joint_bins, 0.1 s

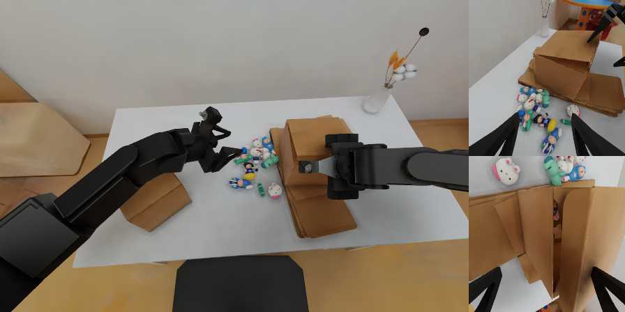R joints -53 54 95 -115 -20 8 63, 458 -218 200, 45 -2 -89, 89 1 45, 99. L joints 18 -31 -42 100 37 -21 -29, 503 30 241, 41 -80 -44, -88 -47 3, 59. Torso joints 14. Base. Camera 220 24 672, 50 0 -87, 0 -100 0

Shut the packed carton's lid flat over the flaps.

129 128 128 128 130 127 127 255 128 128 128 128 128 128 128 153 128 128 128 128
